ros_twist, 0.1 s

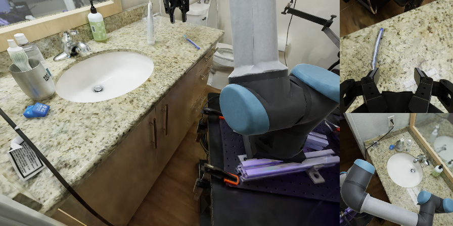R 365 -550 109, -22 31 -92, 74 67 5, 61. Camera 297 349 372, 7 -69 -72, -99 -13 4

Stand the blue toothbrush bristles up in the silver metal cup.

twist: {linear: {x: -0.037, y: -0.037, z: -0.034}, angular: {x: 0.06, y: 0.12, z: -0.05}}
gripper: {position: 0.061}
